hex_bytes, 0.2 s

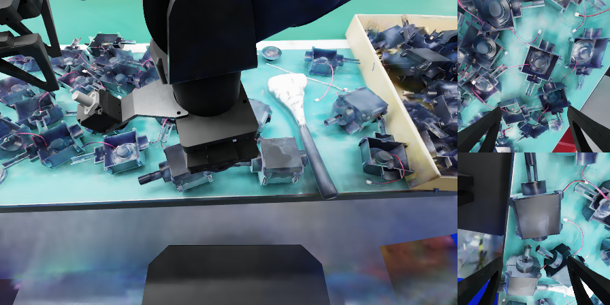R -20 218 147, -2 100 9, -27 -9 96, 75. L -251 186 250, 1 100 0, 34 0 -94, 76. Base. Camera 316, 0 86 51, 100 0 0

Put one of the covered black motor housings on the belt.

6727AF80885B8028DC3CF8008008008008008003DD800800800
